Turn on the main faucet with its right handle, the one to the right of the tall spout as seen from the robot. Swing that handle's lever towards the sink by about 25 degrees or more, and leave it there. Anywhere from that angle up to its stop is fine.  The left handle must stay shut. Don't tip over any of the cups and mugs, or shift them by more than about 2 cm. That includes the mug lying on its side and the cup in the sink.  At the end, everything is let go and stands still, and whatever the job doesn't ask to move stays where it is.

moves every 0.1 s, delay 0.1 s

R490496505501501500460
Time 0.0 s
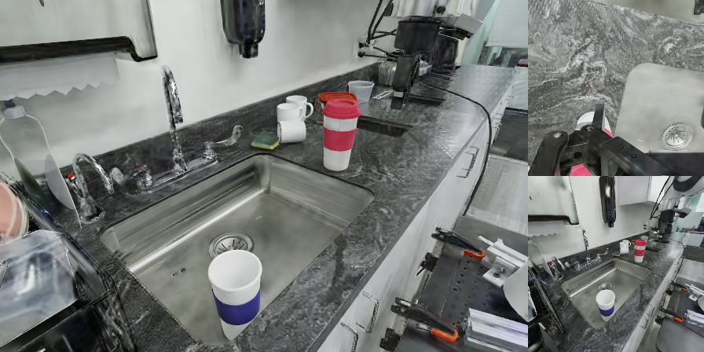C530 R570554409491599491449488415087e644458321

R480492511503503501460
R467489518504505501460
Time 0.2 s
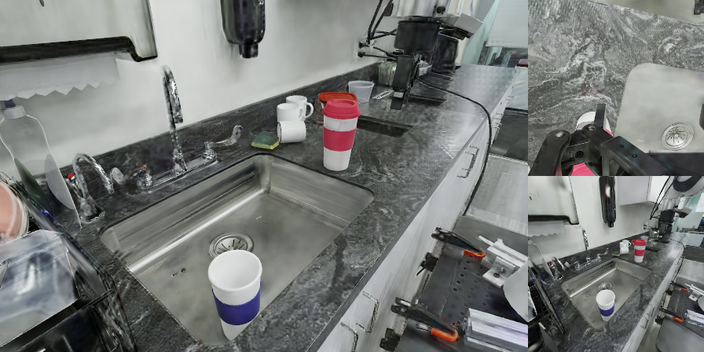C530 R569553410491599492449488415075e644458321

R458486523505506501460
R454486525505506501460
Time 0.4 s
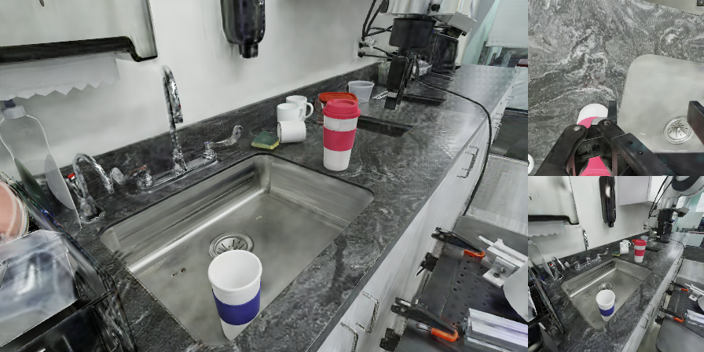C530 R564551412490599495447490416057e642457323

R452488527505507501460
R451489527505507501460
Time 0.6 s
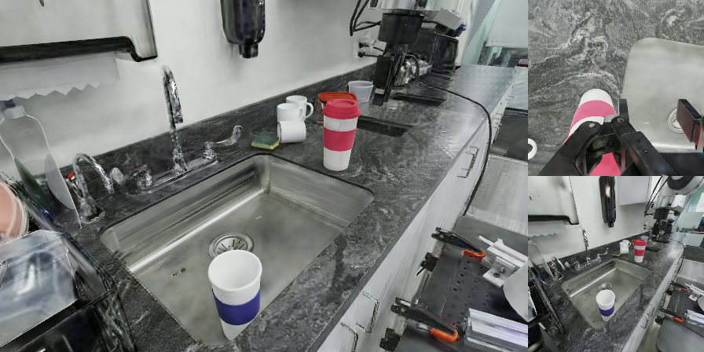C530 R558550415489599498445492417040e638456325

R452490527504507501461
R451492527504507501469
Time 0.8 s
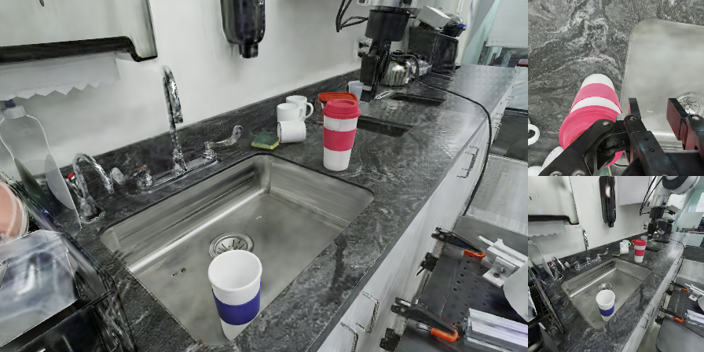C530 R552548418489599501442495418022e635455328

R450493528504507501478
R451494527505507501487
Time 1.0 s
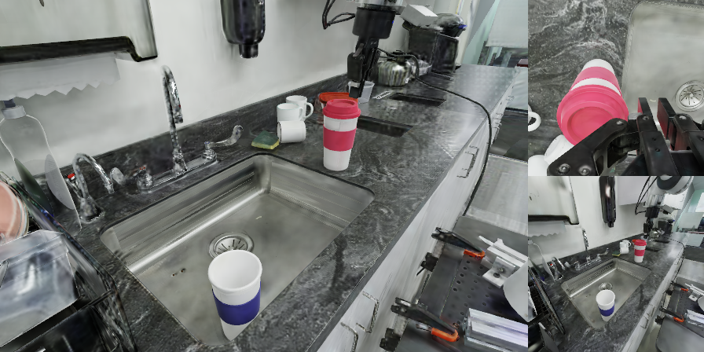C530 R546547422488599504440496420004e630454331

R450496527505507502500
R449497528505507502500
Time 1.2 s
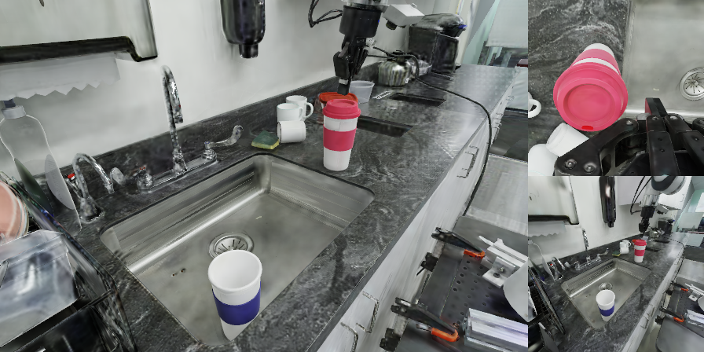C530 R539547425488599507438498422000e626453334

R451498527505507502500
R451501528505507501500
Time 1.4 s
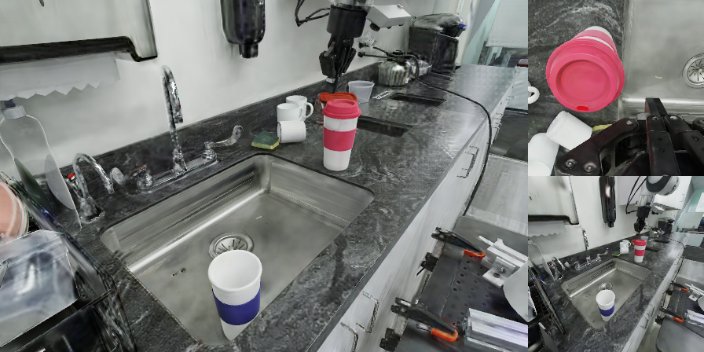C530 R533546428487599510436499423000e622453337

R450503528505507501500
R452504529505507501500
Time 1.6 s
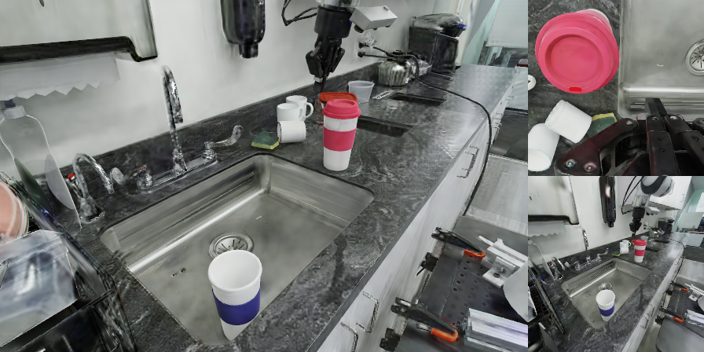C530 R526547431486598513433500425000e617453340

R452507530506507500500
R453509531506507500500
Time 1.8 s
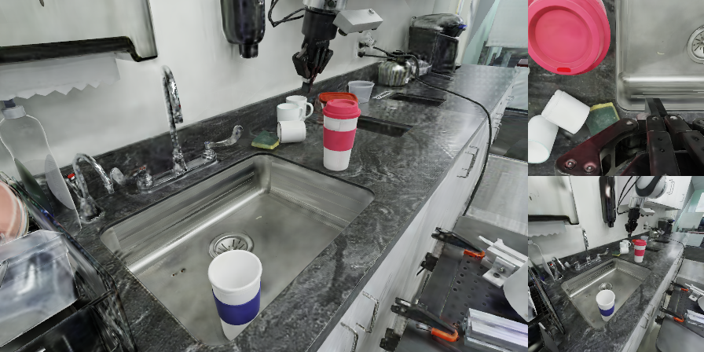C530 R520548435486598515431501428000e612454344

R454511530506507500500
R454514530506507501500
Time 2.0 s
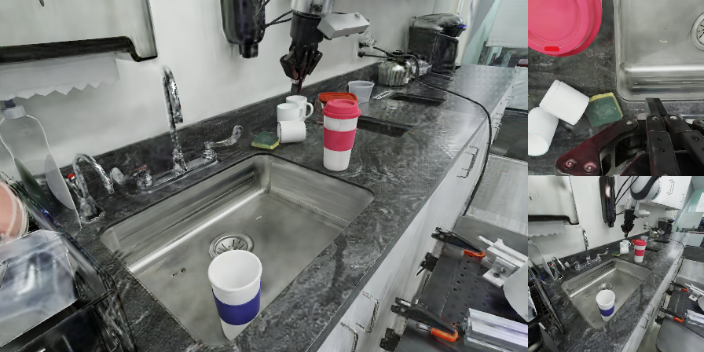C530 R514549438486597518429503430000e607455347

R454517530507507501500
R456518530507507501500
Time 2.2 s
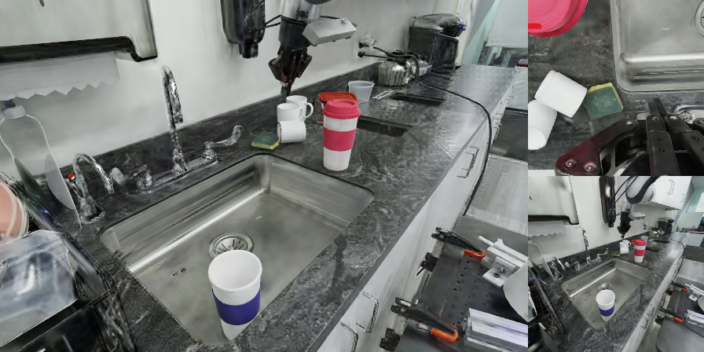C530 R508552441486597521427504432000e602457350

R459521529507506500500
R463522527506506500500
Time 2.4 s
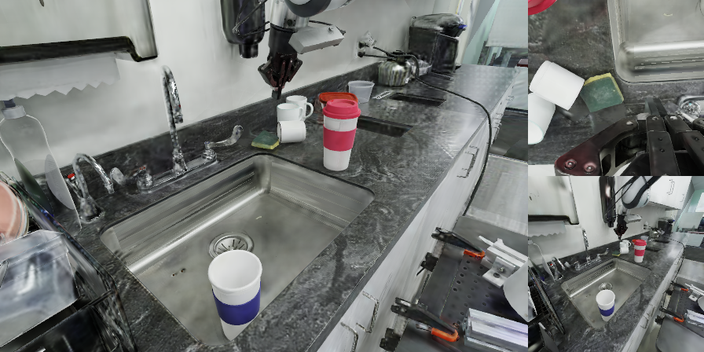C530 R503555445486596524425506435000e597459353

R467521524505505501500
R472518521505505501500
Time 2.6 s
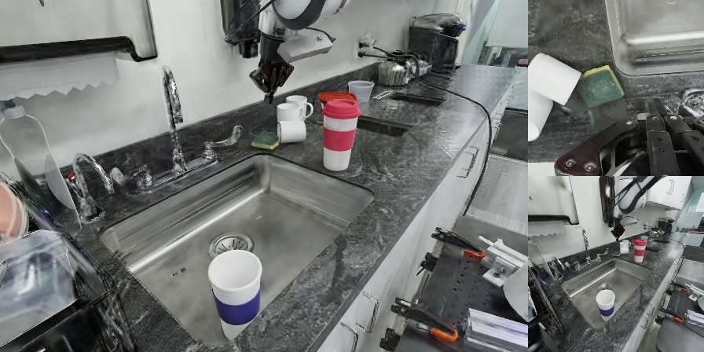C530 R498559447487595527423507436000e593461356

R479511518504504501500
R483509515504503500500
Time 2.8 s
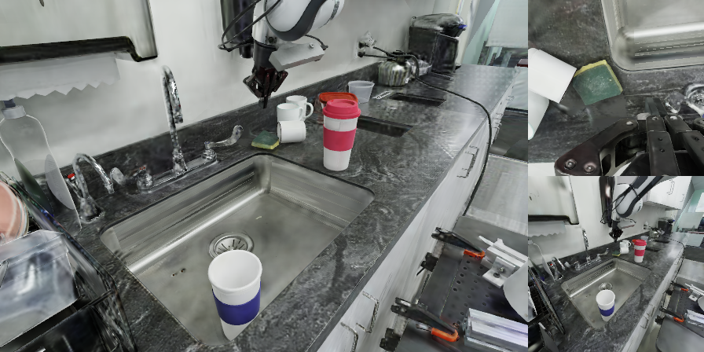C530 R495562449487595528422508438000e590463358

R486507513504503500500
R488506512504503500500
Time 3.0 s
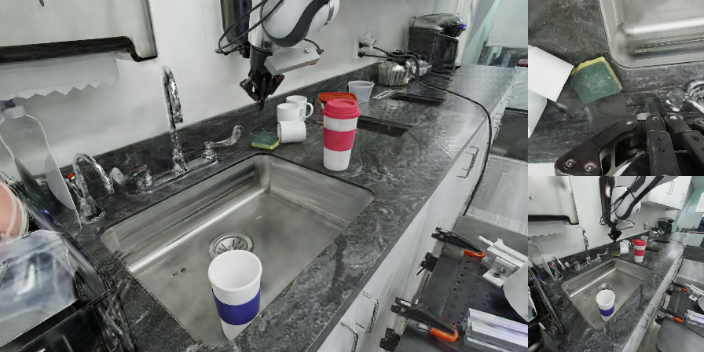C530 R494563451487595529421508439000e588464359

R490506511503502500500
R491506511503502501500
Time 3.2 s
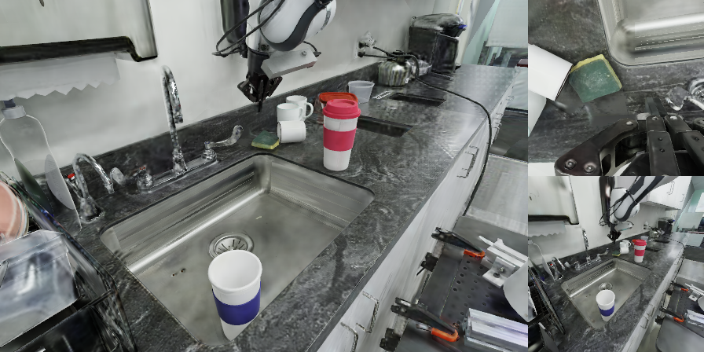C530 R493564451487595530421509440000e587465360

R491506512503502501500
R491506511503502500500
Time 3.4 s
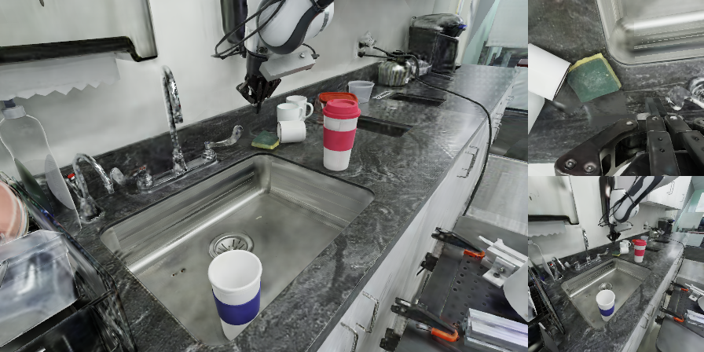C530 R492565452487594531420508440000e586465360

R492505510503502500500
R493503509503502500500
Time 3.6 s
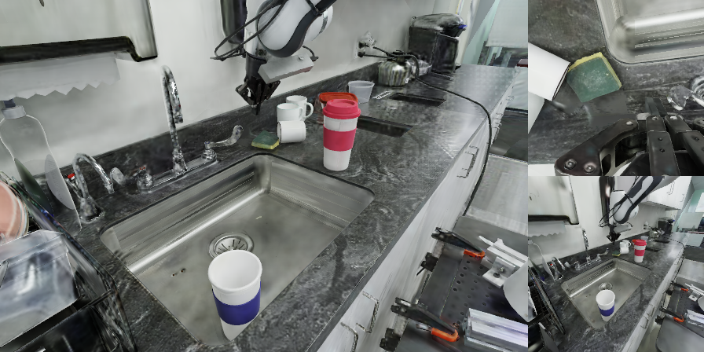C530 R491567453487594531420509441000e585466361

R494501508
R496499507
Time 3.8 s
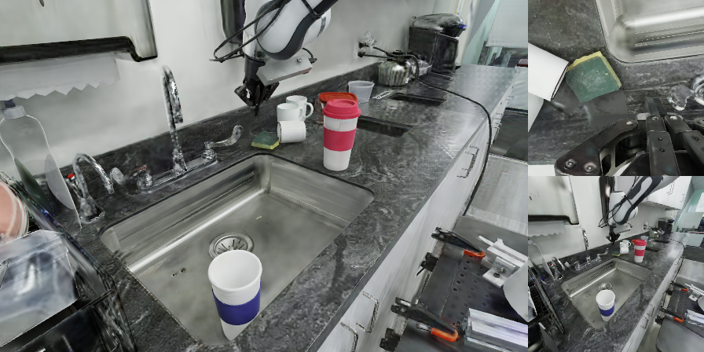C530 R491567453487594531420509441000e585466361

R496498506
R497498506
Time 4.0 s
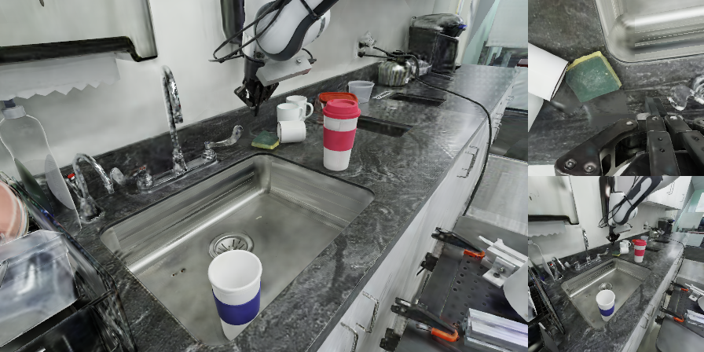C530 R491567453487594532420509441000e584466361

R497498506
R497499505
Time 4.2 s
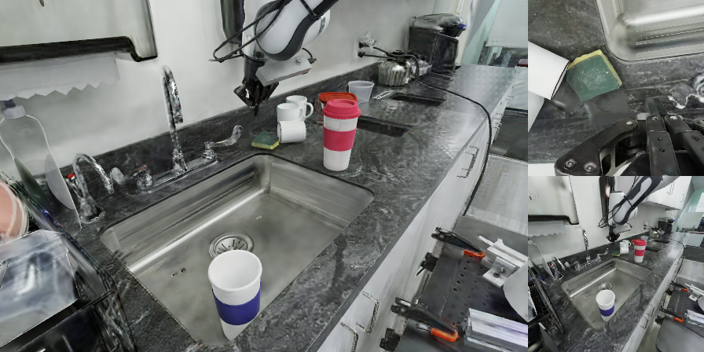C530 R490567454487594533419510442000e584466361

R498500503
R498501502
